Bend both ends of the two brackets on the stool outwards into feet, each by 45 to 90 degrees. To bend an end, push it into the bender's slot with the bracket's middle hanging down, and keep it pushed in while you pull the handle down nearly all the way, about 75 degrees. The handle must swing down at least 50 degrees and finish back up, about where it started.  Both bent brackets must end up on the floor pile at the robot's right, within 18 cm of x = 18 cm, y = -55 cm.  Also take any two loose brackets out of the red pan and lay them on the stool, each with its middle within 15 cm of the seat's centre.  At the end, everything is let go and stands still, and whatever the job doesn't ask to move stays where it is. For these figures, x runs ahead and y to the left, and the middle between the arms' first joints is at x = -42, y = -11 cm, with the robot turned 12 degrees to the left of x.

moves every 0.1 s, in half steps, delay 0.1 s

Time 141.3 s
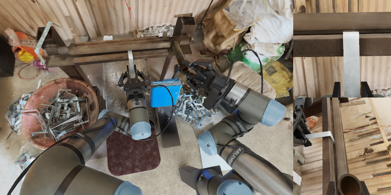C570 R539617328425520563504406535031 L490651345485513598599501515029

L501494490480500496471
L500494494493500496471
L499498499501500499473
L499498499501500499482
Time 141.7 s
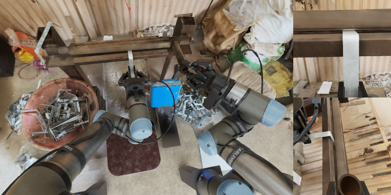C570 R539617328425520563504406535031 L490650344486524596599500515018

L499498499500500500482
L499498499500500500482
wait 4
R499490504491500498500
R499480507484500497500 L500496497
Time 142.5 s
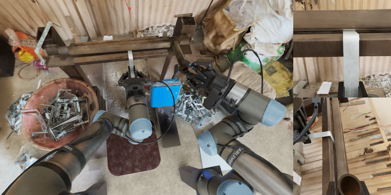C570 R539617328425521563504406535031 L490650344486524596599500515018

R499470513480500496500 L500496497497500500490
R499468513481500497500 L498496496
R500478508489502498500 L500498497
R500478508487502499500 L500496497497500500490
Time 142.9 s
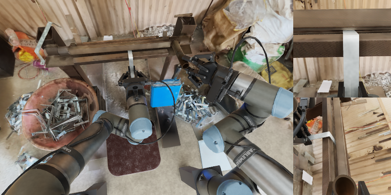C570 R538613330426530560501411546031 L490650343486525596599500515018

R499478513486500498500 L500496497496500499490
R498470517479500497500 L500496494493500499490
R498470517479500497500 L500494494
R501480511486500498500 L500496497
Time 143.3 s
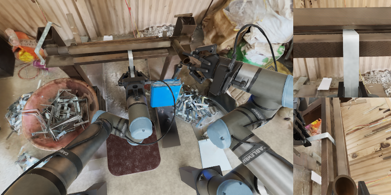C570 R538609332426537556500417555031 L490650343486528595599500515018

R499480513489500498500 L501494496494500498490
R500478516486500498500 L501492493491500498490
R497472521481502497500 L501490490489500498490
R500474521480500498500 L500490492489500498490
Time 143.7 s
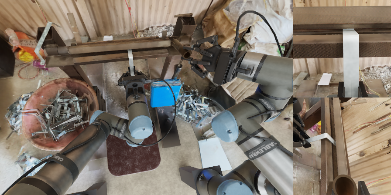C570 R537605334427544552499423563031 L490649342486532594599500515018

R499482513489500498500 L500492494493500499490
R500482516486500498500 L500490494491500498490
R498482517484500497500 L500490494489500498490
R497476524479500497500 L501486493484500497490
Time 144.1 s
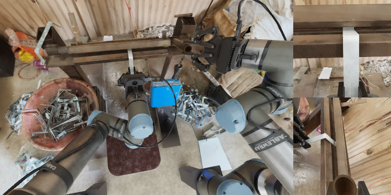C570 R537602337428550547497429571031 L491648340487538591599500515018

R497478524480500498500 L501484493486500498490
R500484518487502499500 L500488494491500498490
R500486518489500498500 L500486494490500499490
R498486520484500497500 L498486493489500498490
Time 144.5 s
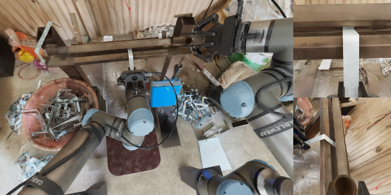C570 R536599341428556541497438578031 L491646339487546588599500514018

R497480527480500496500 L500482492483500498490
R497480527479502497500 L500482492483498495490
R500486518489500498500 L500486494489498498490
R498488520487500499500 L500486494489500498490
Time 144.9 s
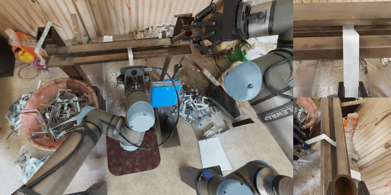C570 R536596345430562535495448585031 L491644337488555582599500515018

R499488523486500498500 L501486493486500498490
R498484530479500497500 L501478490481500497490
R497486527480500496500 L501480490483500495490
R498490520489500498500 L500484494489500498490
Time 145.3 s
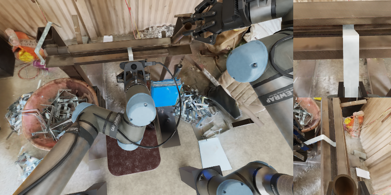C570 R535593349431567528494457590031 L491642336489563577599500515018

R498492520489502498500 L500486494490500499490
R498492520487500499500 L500486494490500499490
R499492523486500498500 L500484492487500497490
R498494520487500499500 L500484492487498497490
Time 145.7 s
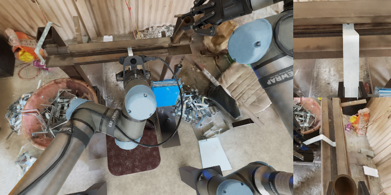C570 R535592352432570522494465593031 L492640335489569571599500514018

R500494518489502498500 L501486493489498498490
R500494518489500498500 L500486494491500498490
R501496514491500498500 L501490496493500499490
R501496514493500499500 L498488496
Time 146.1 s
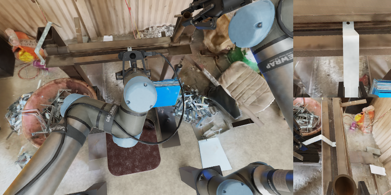C570 R534590355433572517494472596031 L492638333490574566599500515018

R499498513493500499500 L500490494496500499490
R500498516493500499500 L500492494496500499490
R499498513493500499500 L500490494494500498490
R501498511493500499500 L501492496
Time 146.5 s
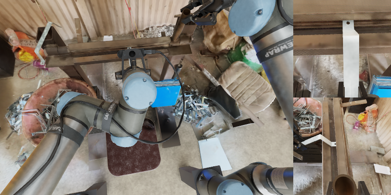C570 R534590357433573513493476597031 L492637332490577564599500515018

R502498510 L501492496496500499490
R502498510496500499500 L500492497
R500500508 L501492496497500500490
R500500508496502499500 L500494494
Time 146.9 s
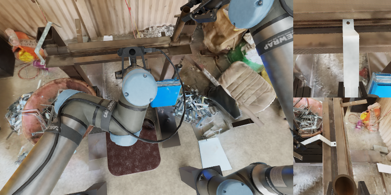C570 R534589358433574510493480598031 L492637332491578562599500515018

R500500508 L501492496497500500490
R500500508496500499500 L500492497
R500500508 L500492497496500499490
R500500508496500499500 L500496497
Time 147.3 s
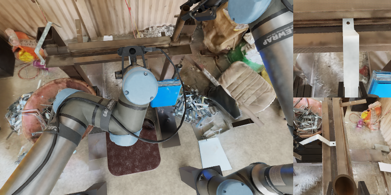C570 R534589359434575509493482598031 L492636331491579560599500515018

R500500508 L500494497
R500500508494500500500 L500494497499500499490
R502500507 L500492497
R502500507 L500492497
